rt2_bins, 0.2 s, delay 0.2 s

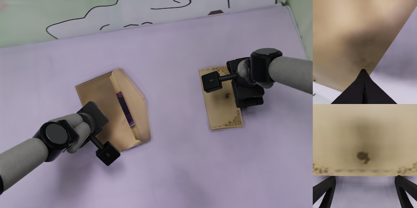R 443 -217 14, 0 1 -100, 100 -1 0, 80. L 414 173 21, 35 -15 -92, -46 83 -31, 0. Camera 24 71 1092, 36 -6 -93, -16 -99 0

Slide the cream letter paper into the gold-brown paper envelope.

0 131 145 128 127 127 128 25 128 128 128 128 128 128 255
